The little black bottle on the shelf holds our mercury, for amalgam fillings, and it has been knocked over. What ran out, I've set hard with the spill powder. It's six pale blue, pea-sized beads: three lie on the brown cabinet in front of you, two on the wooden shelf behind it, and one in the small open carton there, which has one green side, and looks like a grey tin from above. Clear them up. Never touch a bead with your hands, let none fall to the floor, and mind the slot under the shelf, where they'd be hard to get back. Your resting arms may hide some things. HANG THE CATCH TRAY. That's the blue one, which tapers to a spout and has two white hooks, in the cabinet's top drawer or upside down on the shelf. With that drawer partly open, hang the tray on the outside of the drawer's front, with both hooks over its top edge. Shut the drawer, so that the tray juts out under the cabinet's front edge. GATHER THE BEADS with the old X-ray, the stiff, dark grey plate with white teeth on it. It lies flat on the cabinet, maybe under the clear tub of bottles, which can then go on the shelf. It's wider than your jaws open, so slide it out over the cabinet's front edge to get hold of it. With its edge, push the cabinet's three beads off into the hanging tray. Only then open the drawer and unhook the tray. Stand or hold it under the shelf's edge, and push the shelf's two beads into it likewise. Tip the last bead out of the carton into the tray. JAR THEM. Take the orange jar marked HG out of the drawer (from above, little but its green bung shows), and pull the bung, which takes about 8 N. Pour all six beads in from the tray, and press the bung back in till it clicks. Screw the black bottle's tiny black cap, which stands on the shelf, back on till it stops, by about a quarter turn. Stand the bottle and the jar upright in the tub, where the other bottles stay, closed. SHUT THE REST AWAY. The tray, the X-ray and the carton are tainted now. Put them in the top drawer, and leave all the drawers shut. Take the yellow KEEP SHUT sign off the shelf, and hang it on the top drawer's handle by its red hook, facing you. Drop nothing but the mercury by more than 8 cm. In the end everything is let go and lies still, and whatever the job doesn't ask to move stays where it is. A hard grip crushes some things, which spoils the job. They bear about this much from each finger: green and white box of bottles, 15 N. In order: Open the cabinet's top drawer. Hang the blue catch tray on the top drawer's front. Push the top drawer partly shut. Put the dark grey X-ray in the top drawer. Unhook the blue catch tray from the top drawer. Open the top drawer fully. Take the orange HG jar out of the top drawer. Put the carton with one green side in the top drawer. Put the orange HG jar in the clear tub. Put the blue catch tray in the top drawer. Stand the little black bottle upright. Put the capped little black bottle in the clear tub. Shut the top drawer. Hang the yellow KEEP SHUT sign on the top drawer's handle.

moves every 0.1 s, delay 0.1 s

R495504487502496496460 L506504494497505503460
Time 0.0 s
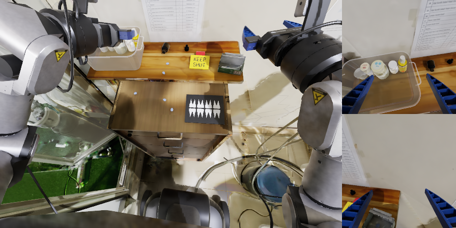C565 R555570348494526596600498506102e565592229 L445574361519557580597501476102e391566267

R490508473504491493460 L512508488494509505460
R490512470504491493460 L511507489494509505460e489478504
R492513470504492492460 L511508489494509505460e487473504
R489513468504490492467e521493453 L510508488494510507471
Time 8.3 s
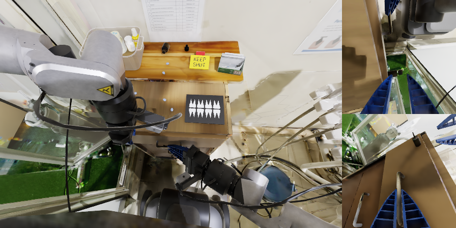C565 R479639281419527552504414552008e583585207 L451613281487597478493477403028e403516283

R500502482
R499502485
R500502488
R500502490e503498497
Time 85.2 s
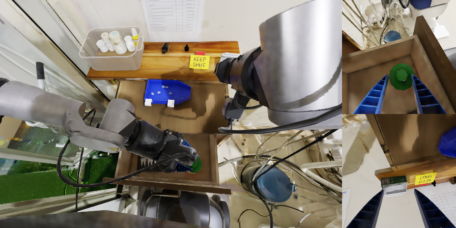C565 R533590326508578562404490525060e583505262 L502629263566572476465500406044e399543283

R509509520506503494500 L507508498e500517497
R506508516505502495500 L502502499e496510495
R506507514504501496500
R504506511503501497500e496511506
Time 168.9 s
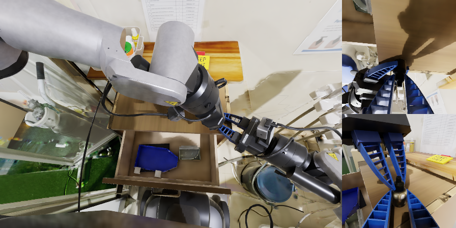C565 R521612298419504559559500581027e588579196 L524606295547588505491499600018e431518291

L500502500499516500490
L500502500499516500490
L500502500499516500490
L500502500499516500490
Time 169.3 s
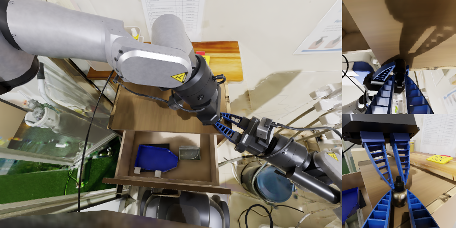C565 R521612298419504559559500581027e588580196 L524606295546588493517499599018e429524292

L500502500499517500490
L500502500499517500490
L500502500499516500490
L500502500500516500490
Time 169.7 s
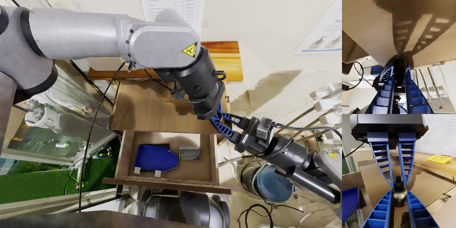C565 R521612298419504559559500581027e588580196 L524606295543588480542500591019e432530293

L500502500500517500490e514520500
L500502500500517500490e517522500
L501502500499509500490
L501502501
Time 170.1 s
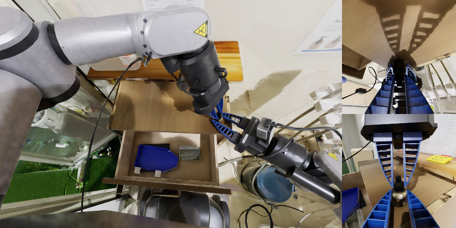C565 R521612298419504559559500581028e588580196 L524606295537588471562499579019e437536293

L500502501
L500502500
L500502500
L500502500
L500502500
L500502500
L500502500
L500502500
L500502500
L500502500
L500502500
R501500499500500500516
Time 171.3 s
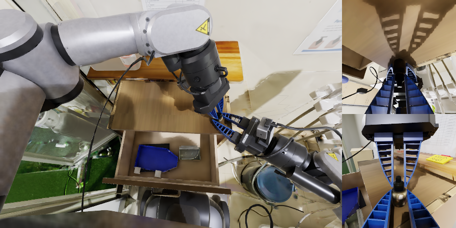C565 R521612298419504559559500581027e588579195 L524606295537588471562500578019e438536293

R501500499500500500516 L500501500
R513500491500501500510
R525498482 L499501500
R531499478 L499500500
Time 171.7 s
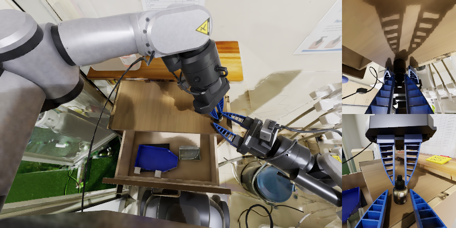C565 R524611295419503559559500581042e589578193 L524606295537588471562500578019e438536293

R521500486 Le500508499
R518506484498502497500 L497485502500499500490e496502500
R520508477497502496500 L495471502500498500490
R522509471497502496500 L495460505501497499490
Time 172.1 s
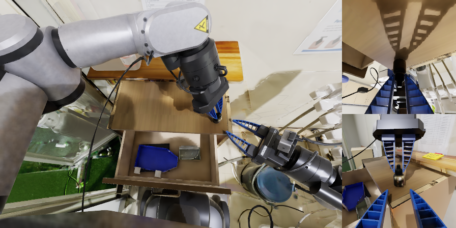C565 R533612288420506560560500580042e590574187 L523604295537588471562501579019e437537293

R515506480498502497500e496492481 L497470503
R513507479497502497500e494492479 L493481508501494499490
R514507474497503497500 L488486512500489500490
R517511468496503496500 L485485515500488500490
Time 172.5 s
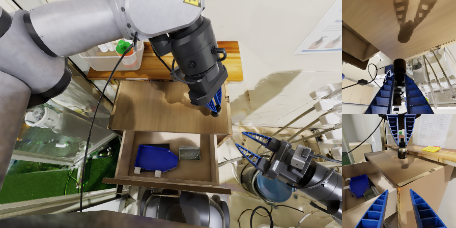C565 R539615278422512562562500578042e589569178 L520595297539588474555501583019e432532293

R510508478498502497500 L491489509501493499490
R505508478498502497500 L491490510501492499490
R501510471498502497500 L488489512501489500490
R500513464496503497500 L484488515501487500490
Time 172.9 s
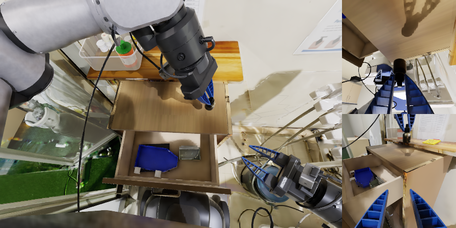C565 R543618268425517564564499576042e587564171 L515591302542588479543501590019e426529292

R500508477497502498500 L491491509501492499490
R497508478498501498500 L491491510501492499490
R493510472499502497500e480495480 L488490512500490499490
R490512465497502498500e475493476 L484488516501488500490
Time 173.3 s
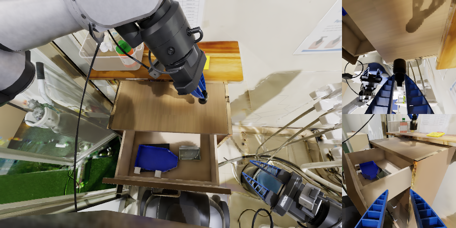C565 R541622257427522564566500575042e582560163 L510589306545588486529501596019e419527291

R494507478 L490491510501492500490
R495507479499502498500 L491490510501492499490
R493510472498502497500 L488489512501489499490
R490512465497502497500 L484488515501487500490
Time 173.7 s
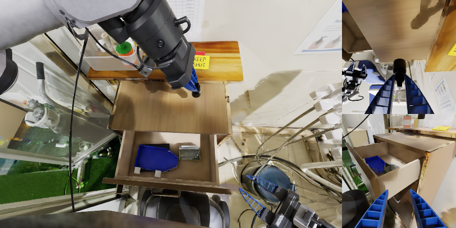C565 R538626246429526566568499574042e575558157 L505586311547588492515501599019e414525290

R493507477 L490491509501492500490
R486508482498501499500 L490491510501492500490
R478511480 L487490513501489500490
R473511477498502499500e472498487 L484488516502487500490
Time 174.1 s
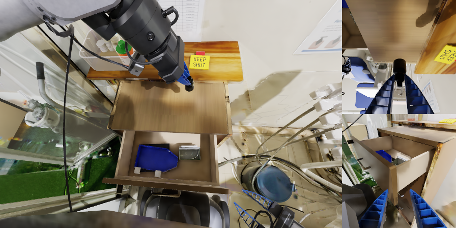C565 R533630237431530566568499573042e569555152 L501583315547588499500501600019e409523288

R470510486e472501490 L484488515501488500490
R466507495 L484487515501488500490
R463506499 L484488515501487500490
R476504499 L490491509501492500490
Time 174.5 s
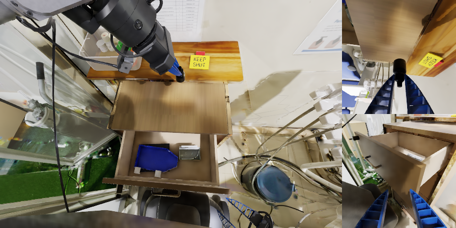C565 R520634232432532566570499572042e559555149 L494580321546588508481501598019e404520285

R491500500 L487489513501489500490
L480485519501483500490
L475483523502481500490
L475484522502481500490
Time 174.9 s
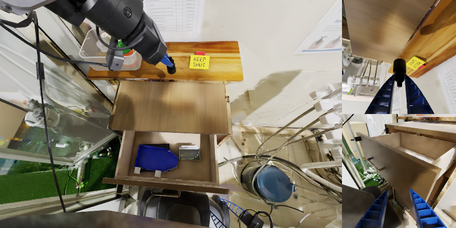C565 R516634232432531566570500572042e557555148 L487576328543589517462501592019e401517282

L473486521501481500490
L470488520501482500490e489499492
L480492513501489500490e492502495
L480494512501489500490
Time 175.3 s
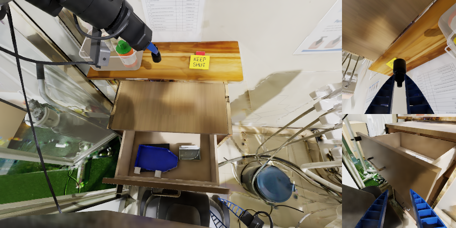C565 R516634232432531566570500572042e557555148 L477573336537589528440501580019e396515279

L473495516501485500490
L474496514501488500490
L475496513501488500490
L469497516501484500490
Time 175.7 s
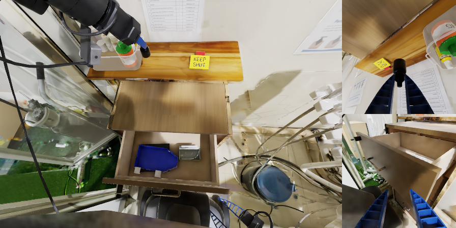C565 R516634232432531566570500572042e557555148 L468572341532588534427501568019e393514277

L473497514501487500490
L473497514501487500490
L469496516500485500490
L473496514500487501490
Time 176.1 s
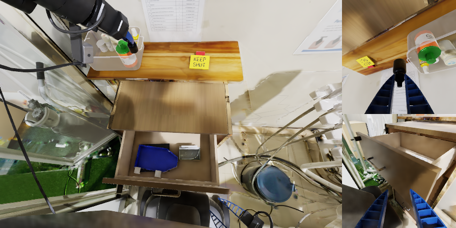C565 R516634232432531566570500572042e557555148 L458572346526588539416501555019e391514275

L474496514501487500490
L470496516501485500490
L473496514501487500490
L473497514501487500490
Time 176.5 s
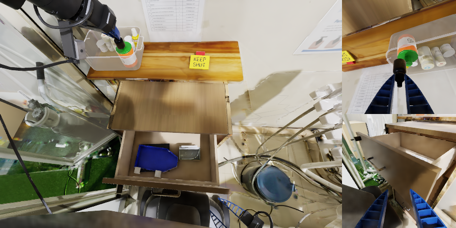C565 R516634232432531566570500572042e557555148 L445572353517588544406500535019e390514274

L469496516501485500490
L473496514501487501490
L475496513501487500490
L475495513501487500490
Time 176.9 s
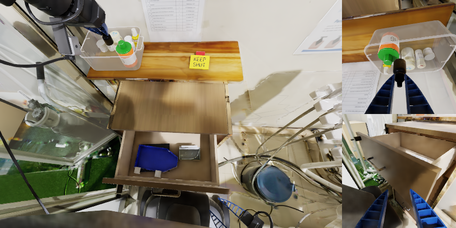C565 R516634232432531566570500572042e557555148 L434572359508588546401500516019e389514274

L476496512500488500490
L486496508500493500490
L490500507501495500490
L492504506501495500490
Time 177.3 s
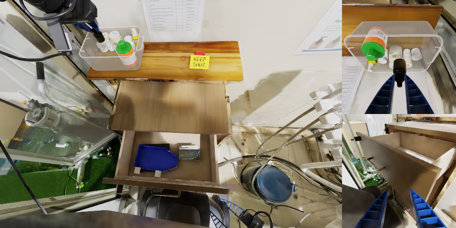C565 R516634232432531566570500572042e557555148 L426572363501588547400500503019e390514274

L492506504500496500490
L493505504500497500490
L494503504501497500490
L495503503501497500490
